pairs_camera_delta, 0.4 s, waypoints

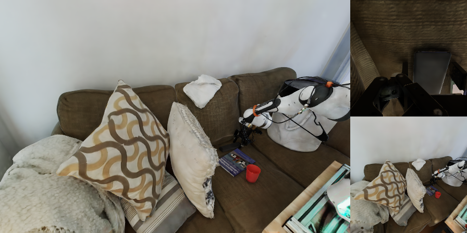R 472 214 1302, -38 83 40, 38 53 -76, 62. Camera 873, 7 -83 -55

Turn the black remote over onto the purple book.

position x=+0 y=+1 z=+0 rotation rx=+0.0 ry=+0.0 rz=+0.3 grip=-44
